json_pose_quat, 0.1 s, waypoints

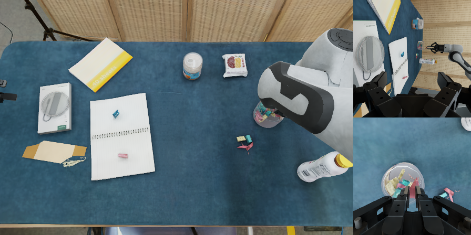R 570 -312 121, 0 0 -100, -98 20 0, 10. L 551 536 158, 7 -96 -26, 2 -26 97, 85. Camera 234 -14 824, 37 3 -93, 7 -100 -1
{"right": {"position": [0.570, -0.312, 0.121], "rotation": [0.000, -0.632, 0.775, -0.001], "gripper": 0.010}, "left": {"position": [0.551, 0.536, 0.158], "rotation": [0.609, 0.792, 0.032, 0.022], "gripper": 0.085}}

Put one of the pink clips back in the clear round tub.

{"right": {"position": [0.587, -0.318, 0.113], "rotation": [0.000, -0.608, 0.794, -0.001], "gripper": 0.000}, "left": {"rotation": [0.607, 0.793, 0.033, 0.024]}}
